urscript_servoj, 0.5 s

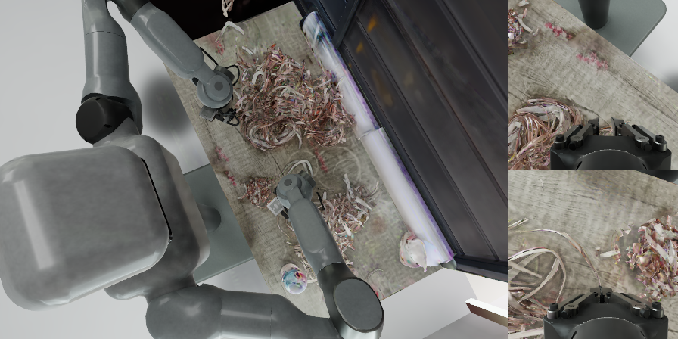R joints 35 63 -101 109 -24 22 -51, 340 -72 40, 0 0 -100, -37 93 0, 2. L joints 129 19 -71 -135 13 12 65, 251 259 134, 0 0 -100, -64 77 0, 20. Camera 211 -112 1220, 6 15 -99, 92 -39 0
servoj([0.6063, 1.1008, -1.7688, 1.9011, -0.4266, 0.3756, -0.8819]) # right
rq_move(248) # right
servoj([2.2471, 0.3290, -1.2344, -2.3497, 0.2296, 0.2179, 1.1416]) # left
rq_move(197) # left

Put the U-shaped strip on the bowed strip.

servoj([0.6581, 1.1081, -1.7361, 1.9100, -0.3521, 0.3876, -0.9157]) # right
rq_move(255) # right
